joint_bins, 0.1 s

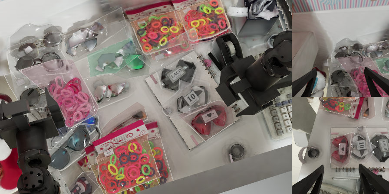R joints -50 -73 85 125 -14 -23 50, 329 -169 121, -13 46 -88, 97 26 0, 66. L joints -29 -9 9 -126 -11 25 15, 452 254 145, 94 1 -34, -1 -100 -4, 89. Camera 163 75 982, 25 -8 -96, -29 -96 0

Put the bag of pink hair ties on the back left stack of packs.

128 128 129 128 128 128 127 191 128 128 128 128 128 128 128 252
